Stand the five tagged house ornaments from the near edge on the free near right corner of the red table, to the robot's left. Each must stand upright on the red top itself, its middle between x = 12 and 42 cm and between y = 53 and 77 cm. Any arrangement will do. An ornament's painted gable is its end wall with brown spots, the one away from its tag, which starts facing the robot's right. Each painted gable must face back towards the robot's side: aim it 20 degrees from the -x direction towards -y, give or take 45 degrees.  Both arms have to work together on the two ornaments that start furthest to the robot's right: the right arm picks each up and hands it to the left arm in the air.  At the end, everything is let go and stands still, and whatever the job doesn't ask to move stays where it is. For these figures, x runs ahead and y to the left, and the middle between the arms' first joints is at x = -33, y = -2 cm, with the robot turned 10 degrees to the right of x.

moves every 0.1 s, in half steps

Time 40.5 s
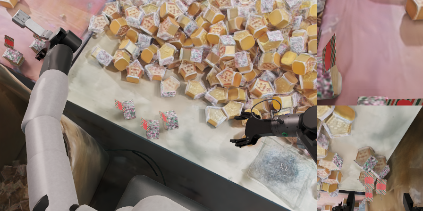C571 R560726306444581515474500404065e618647223 L389769397443577530546500589056e430691303

hold
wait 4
L514476493501506502500
L529452486501512502500
L539438480501524502500
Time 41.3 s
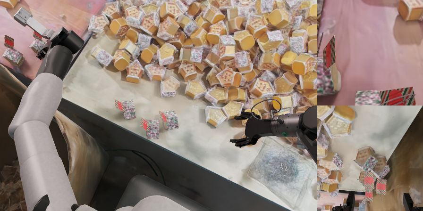C571 R560726306444581515474500403065e618647223 L393765396444576532550500587056e423691300

L550436474500532500500
L550452474497538499500
L544468477496540497500
L539482480493540494500
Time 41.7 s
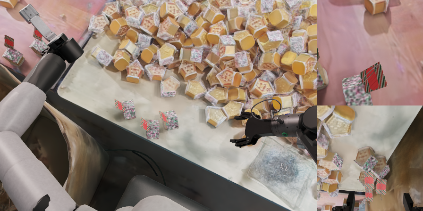C571 R560726306444581515474500403065e618647223 L404755391457578545572499569056e406685290

L537486480491540495500
L535488481491538495500
L535490481491538495500
L534490482492538497500
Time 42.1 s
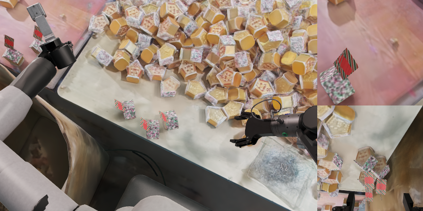C571 R560726306444581515474500403065e618647223 L413752388475583550589499546056e399677285

L534490482490538498500
L535492479490538498500
L534490482490536498500
L534492482489536501500
